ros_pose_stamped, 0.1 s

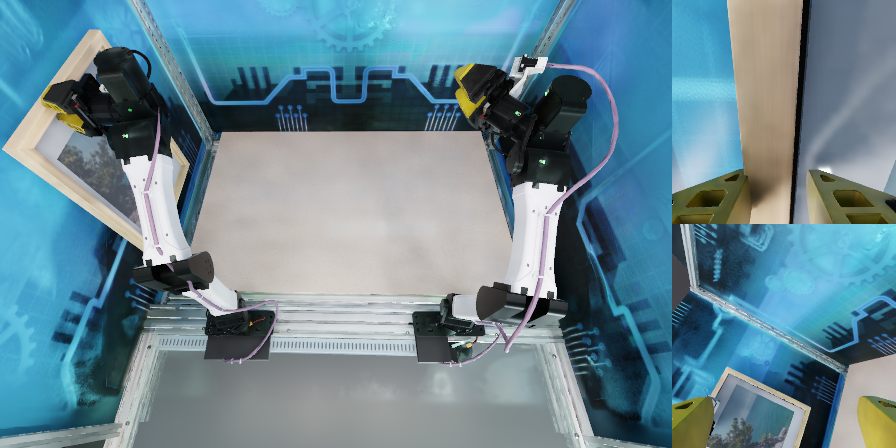R 351 -232 552, 75 66 4, 37 -36 -86, 71. L 267 522 576, 1 100 0, 1 0 -100, 27. Camera -184 0 955, 49 2 -87, 1 -100 -2
right_pose: {position: {x: 0.3514, y: -0.2317, z: 0.5515}, orientation: {x: -0.685, y: 0.103, z: -0.461, w: 0.554}}
right_gripper: {position: 0.0709}
left_pose: {position: {x: 0.2667, y: 0.5220, z: 0.5758}, orientation: {x: -0.706, y: 0.001, z: -0.006, w: 0.709}}
left_gripper: {position: 0.0270}

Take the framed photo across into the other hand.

right_pose: {position: {x: 0.3515, y: -0.2318, z: 0.5518}, orientation: {x: -0.685, y: 0.103, z: -0.461, w: 0.555}}
right_gripper: {position: 0.0711}
left_pose: {position: {x: 0.2620, y: 0.5223, z: 0.5786}, orientation: {x: -0.705, y: -0.004, z: -0.007, w: 0.710}}
left_gripper: {position: 0.0000}
